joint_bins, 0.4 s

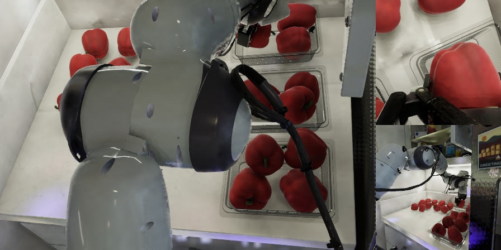R joints -17 37 0 -85 18 136 87, 756 -192 103, 30 14 -94, 86 -46 21, 79. Camera -34 -200 848, 57 18 -80, 1 -98 -21

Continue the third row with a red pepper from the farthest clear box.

129 125 128 124 127 131 128 113
